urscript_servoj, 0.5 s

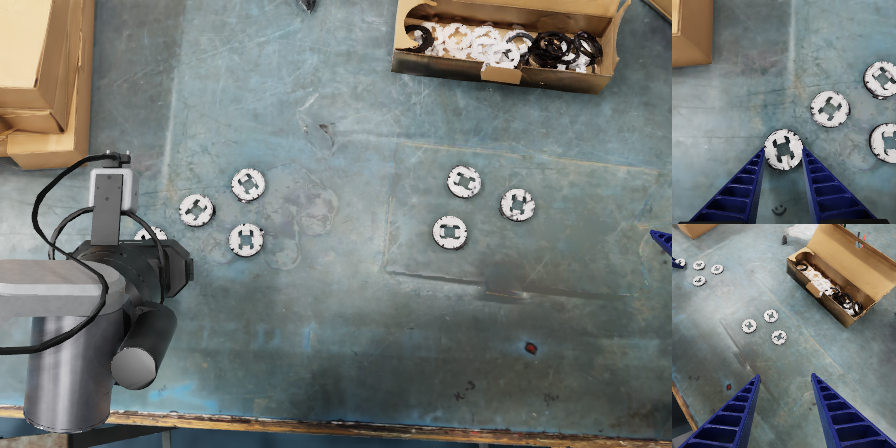R joints 84 -102 -97 -116 46 -50 52, 380 -282 193, 46 53 -71, 75 -66 0, 53. L joints 80 136 74 -140 47 63 -10, 373 233 13, 55 4 -84, 6 -100 -1, 38. Camera 152 19 862, 29 1 -96, 5 -100 1
servoj([1.4632, -1.7774, -1.6978, -2.0228, 0.7951, -0.8779, 0.9089]) # right
rq_move(124) # right
servoj([1.4014, 2.3693, 1.2997, -2.4508, 0.8126, 1.0990, -0.1819]) # left
rq_move(161) # left

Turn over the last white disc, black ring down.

rq_move(122) # right
servoj([1.2527, 2.1993, 1.3630, -2.4484, 1.1454, 1.0751, 0.1237]) # left
rq_move(123) # left
